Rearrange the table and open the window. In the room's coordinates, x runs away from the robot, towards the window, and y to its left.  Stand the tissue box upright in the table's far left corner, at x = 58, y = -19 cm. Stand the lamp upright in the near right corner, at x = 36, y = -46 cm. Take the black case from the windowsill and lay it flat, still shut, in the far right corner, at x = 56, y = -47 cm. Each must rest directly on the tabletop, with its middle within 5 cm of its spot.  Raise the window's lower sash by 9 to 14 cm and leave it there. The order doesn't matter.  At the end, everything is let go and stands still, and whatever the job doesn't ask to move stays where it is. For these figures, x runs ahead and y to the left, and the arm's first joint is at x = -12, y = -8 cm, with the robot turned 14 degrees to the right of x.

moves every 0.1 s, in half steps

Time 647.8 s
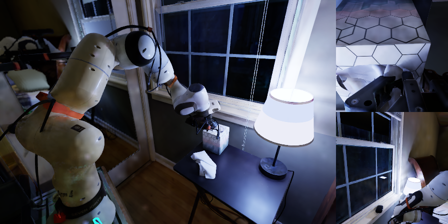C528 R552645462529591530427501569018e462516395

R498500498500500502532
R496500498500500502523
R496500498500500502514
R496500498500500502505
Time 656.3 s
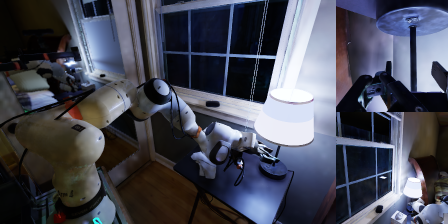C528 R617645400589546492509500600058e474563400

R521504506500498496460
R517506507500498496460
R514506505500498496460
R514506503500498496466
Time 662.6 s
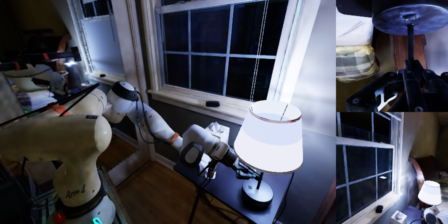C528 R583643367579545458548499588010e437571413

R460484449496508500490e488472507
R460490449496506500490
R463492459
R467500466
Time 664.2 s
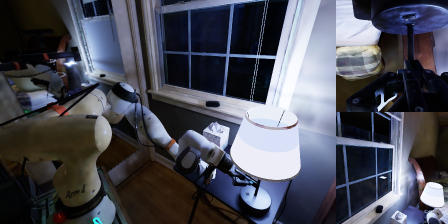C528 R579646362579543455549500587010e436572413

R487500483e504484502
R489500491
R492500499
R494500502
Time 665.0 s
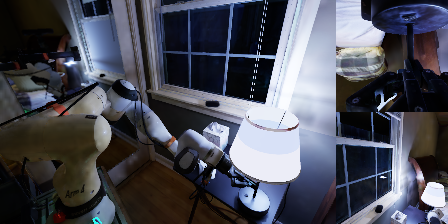C528 R577645360577544455551500586010e437569414

hold
R504502502
R504502502
R504502502
R504502502
R504502502500500500540
R504502502498500500540
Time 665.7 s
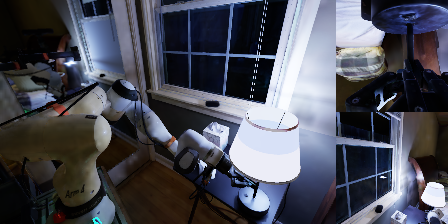C528 R577645360577544455551500586016e437569414

R504502502498500500539
R500508502498500500530
R496514500500500502521
R496514498500500502512e494512498
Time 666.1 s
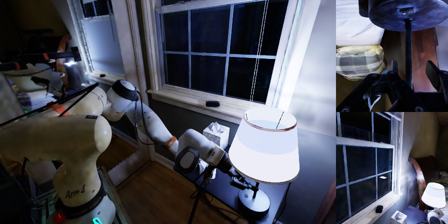C528 R578644360578543455550500586049e437570414

R496512498e494510498
R496512500
R496510502
R496504498
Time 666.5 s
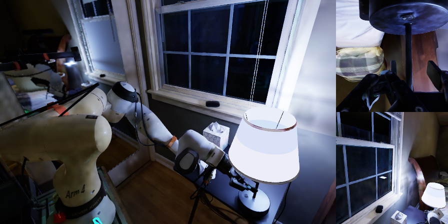C528 R577646360578544455550500587050e436571413

hold
hold
hold
hold
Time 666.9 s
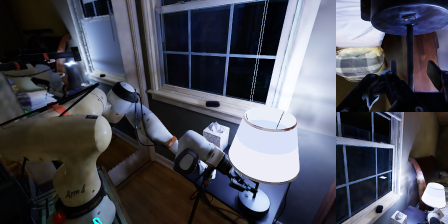C528 R577646360577544455550500586050e436571414

R475492516502500504500
R450486532505500508500
R425480544505502510500
R429480536505502510500
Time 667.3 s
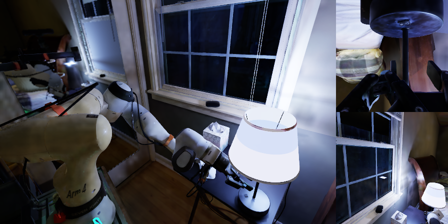C528 R574646363577545456549501587050e432571414

R425472540507504510500e429424511
R423466538509504509500e432414507
R419464538509506513500
R436468525509506513500
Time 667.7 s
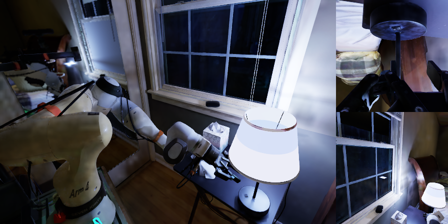C528 R563642372576549458548501588050e420564415

R443464538507498512500
R450460548505490510500
R452454560505484510500
R463460547503486508500
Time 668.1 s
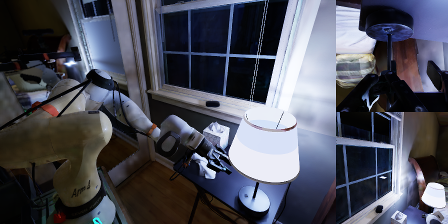C528 R557639380576553463543501590050e413556414

R466454555503484508500
R469450561503482508500
R469444573503478508500
R474454556502482506500
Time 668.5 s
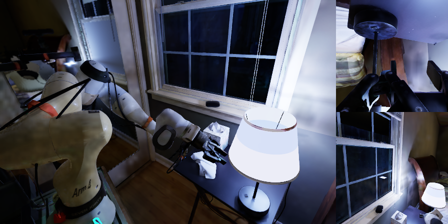C528 R554634388578554469536501593050e411548414

R472452558503482508500
R471450562503480508500
R470444575502476506500
R472454556502480506500
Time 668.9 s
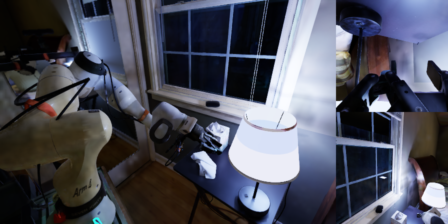C528 R551628399580556478526501597050e409538412

R471456560502480506500
R471456564503478508500
R472450576503476508500
R476458558502480506500
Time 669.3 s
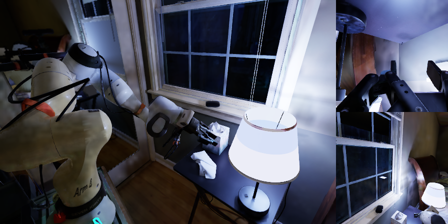C528 R547624409580558486516502599050e408530409

R475460562502480506500
R475460568502478506500
R474458582502474506500
R479466564502480506500
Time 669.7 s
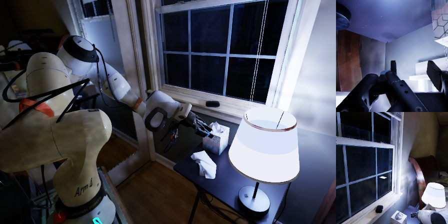C528 R545620418580560493507502600050e407524407

R479468572504478504493
R482468580504476502493
R481466594504470500495
R484476575504476502500
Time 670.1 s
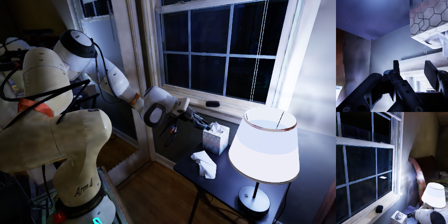C528 R542616430580560503495501600043e408519404

R484482579504476502494
R488484585504474500494e537462487
R490482599504470500495
R494486577504478500500
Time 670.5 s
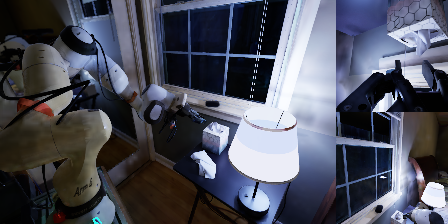C528 R539614441580559512483502599037e410516403

R494488579506478502493
R493490587506476500493
R490492601506472500493
R492492579506478502500
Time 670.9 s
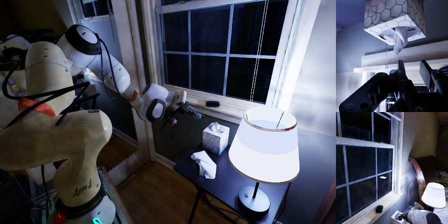C528 R538614452578558521473502596030e413515403

R492492581506478502493
R491490587506474500493
R488490601504470500495
R492492579504476500500
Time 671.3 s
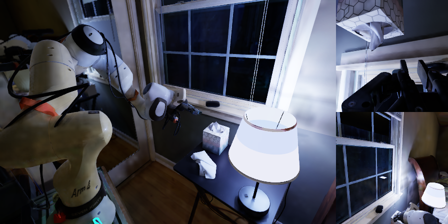C528 R537613464576557530462501593023e418515404

R492490581504476500494
R491492587504474500494
R486494599504470500495
R488494577504476500500
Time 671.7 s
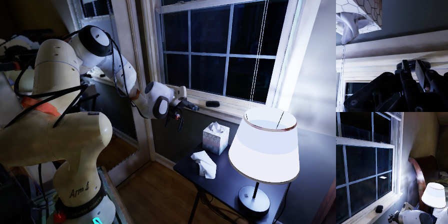C528 R535613476573556539452500588017e423515404

R490494579502476500493
R488494585502474500493
R483496598502470500493
R488498575502476500500
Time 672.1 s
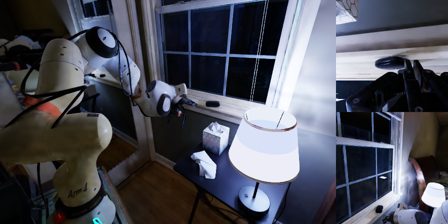C528 R534612487569555547443500582009e428516405

R490498577502474500493
R490500583502472498493
R487502597502468498495e557520506
R492504575502476500500
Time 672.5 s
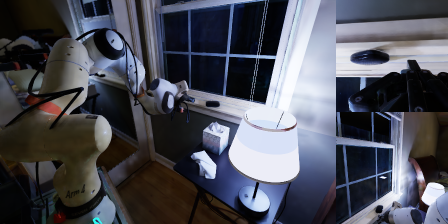C528 R533610499563554556433501574002e434517405

R504510576506480498500
R512520581510484495500
R515528591512484493490
R512532577512486495497
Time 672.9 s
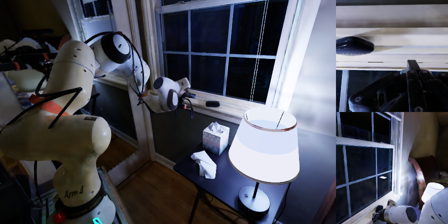C528 R535608509560550562428502569001e439521406

R517534569512488493498
R521534559512490495500
R522532552512492495500
R518530549512494495500
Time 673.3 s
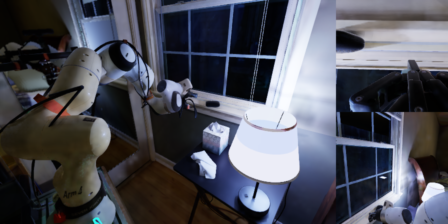C528 R538609515561546565426502567000e442528409

R513530543510494497500
R509528537510494497500
R508526531508496499500
R508526527508496499500
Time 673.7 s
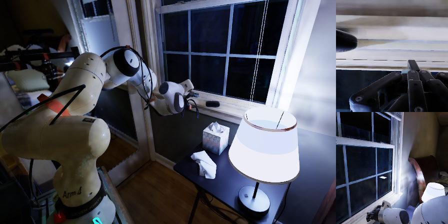C528 R541610520561542567425502566000e444534410

R508526523508496499500
R508526523508496499500
R503526518506496500500
R499526514506498502500
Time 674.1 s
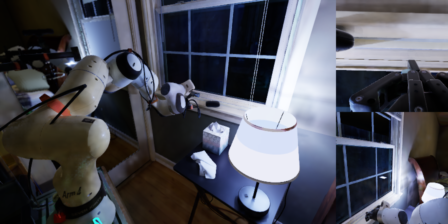C528 R543610523561540569424502565000e446538411

R495524508
R494524506
R494522504
R494522502
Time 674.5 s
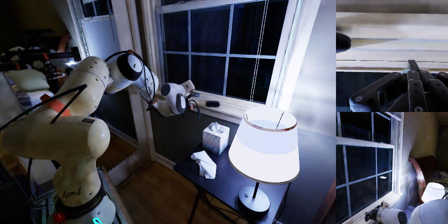C528 R542611523560540569424501565000e446539411

R496520502
R498516502
R500508502
hold
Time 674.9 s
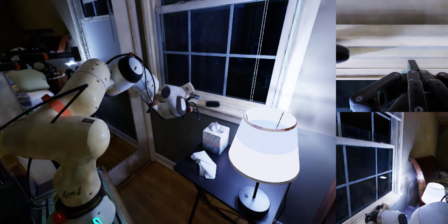C528 R542614523560539570424500565000e446541412

R500496502
R498494500
hold
hold
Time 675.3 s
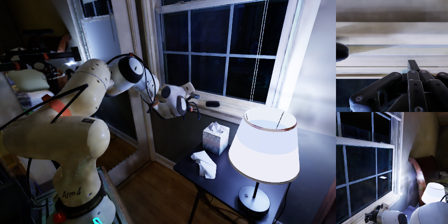C528 R542613524560539570424500565000e447541412

hold
hold
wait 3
R506500506500500498500
R513500513502500498500
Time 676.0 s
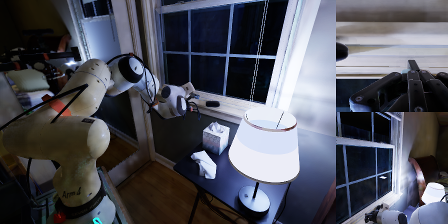C528 R542613524560539570424500565000e447541412

R517500519504500496500
R520504525504500496500
R520508527506500496500
R520512527506500496500
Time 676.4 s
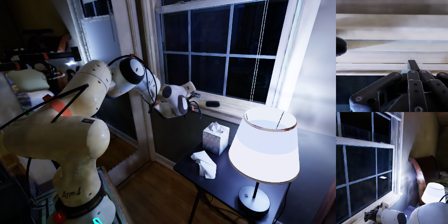C528 R544612526560537571423500564000e448543412

R520514525506502496500
R518512525
R516512523
R512512521
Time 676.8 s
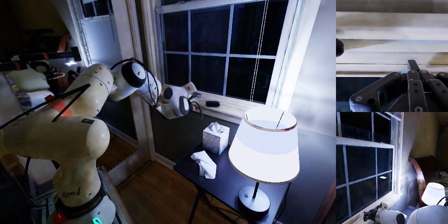C528 R545612527560535572423501564000e449547412

R509512517
R509510513
R509510509
R507510510
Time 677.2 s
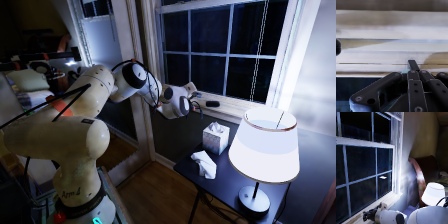C528 R546612528560534572423501564000e449549412

R507512508
R505510508
R502508506
R502504504
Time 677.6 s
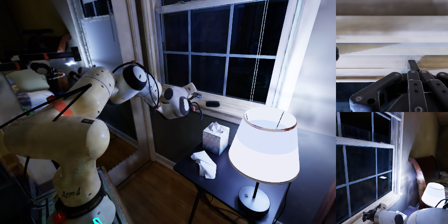C528 R547613529561534571424499565000e449551412

hold
hold
hold
hold
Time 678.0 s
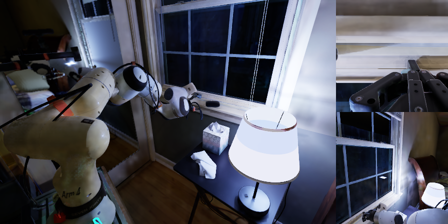C528 R547614530561534571424500565000e450552412

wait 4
R498494498
R498490498
R498482498
R500474500
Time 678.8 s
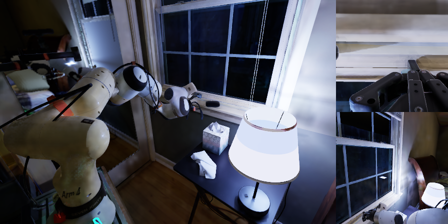C528 R547613530561534571424500565000e450551412

R502462502502500498500
R504454504
R506438506504500498500
R509422509506500496500
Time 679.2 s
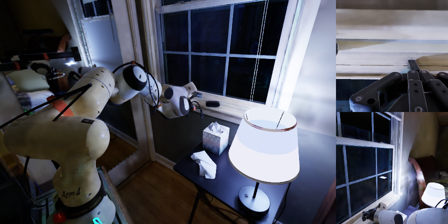C528 R547612530561534571424501565000e450551412

R509402509508500495500
R509384509510500493500
R509364509511498491500
R509346509513498489500
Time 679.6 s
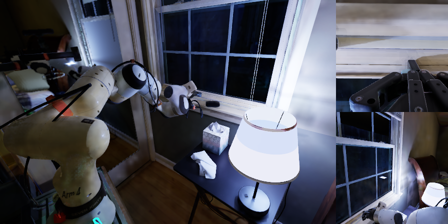C528 R547610530562534571424501565000e449549412

R509354509513498489500
R507346508515498489500
R507340508515498489500
R507352508515498489500
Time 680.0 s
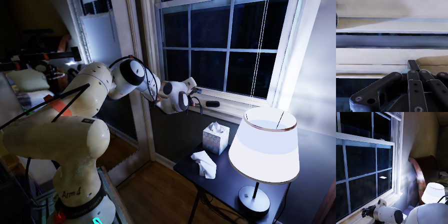C528 R547605530562533571425501566000e448545412

R504350506515496487500
R504346504517496487500
R504358504515496489500
R504370504515496489500
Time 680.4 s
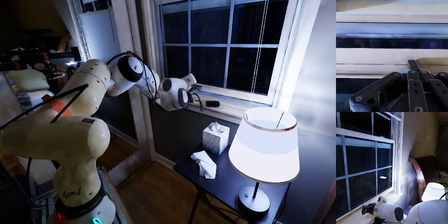C528 R547599530563532571425501566000e447541411

R504380504515496489500
R504390504513496489500
R504396504513496489500
R504398504513496489500
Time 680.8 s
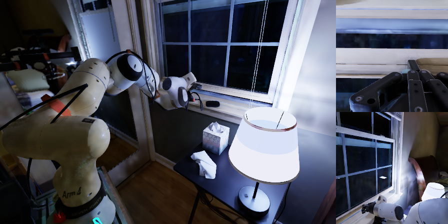C528 R547596530563531571425501566000e447540411

R504398504513496489500
R504404504513496491500
R504412504511496491500
R504420504512496493500
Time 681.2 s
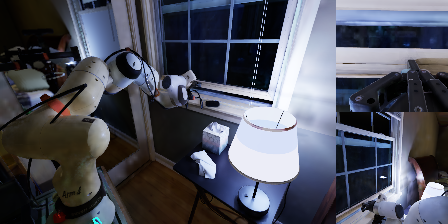C528 R547593530563530572425501566000e447538411

R504426504512498493500
R504430504512498493500
R504430504512498493500
R504430504512498493500
R504430504512498493500
R504430504512498493500
R504430504512498493500
R504430504512498493500
R504430504512498493500
R504430504512498493500
R504430504512498493500
R500500500500500500500
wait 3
R498498498504498498500
R498496496508498495500
R498488498510498495500
R498480498510498495500
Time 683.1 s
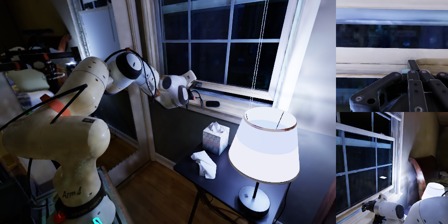C528 R547592530563529572424501565000e447538411

R500468502510498495500
R502454506510498495500
R502432506512498493500
R504410506513498491500
R502412506513498491500
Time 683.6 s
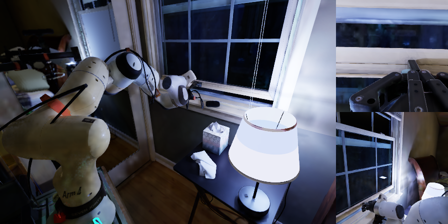C528 R547592530563528572424502565000e447538411

R502412506513498493500
R502418506513498493500
R502422506514498495500
R502426506514498495500
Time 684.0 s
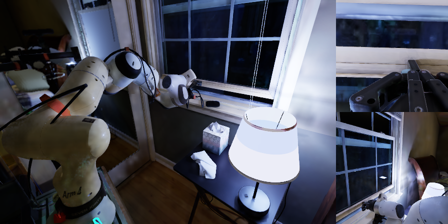C528 R547590530563528572424502565000e446538411

R502426506514498495500
R502428506514498495500
R502428506514498495500
R502428506514498495500
R502428506514498495500
R502428506514498495500
R502428506514498495500
R502428506514498495500
R502428506514498495500
R500500500500500500500
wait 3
R500490500504500500500
R498482498508498499500
R500466500510498499500
R502450502510498497500
R502434504512498497500
R502418506514498495500
R502404506514498495500
R502390506515498493500
R502392506515498493500
R502400506513498493500
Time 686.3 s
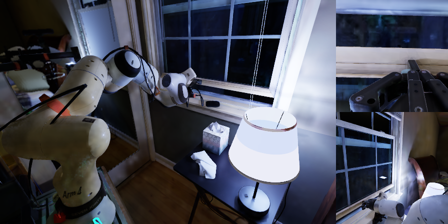C528 R547587530563527572424502566000e446536411

R502408506513498493500
R502418506512498493500
R502424506512498493500
R502426506512498493500
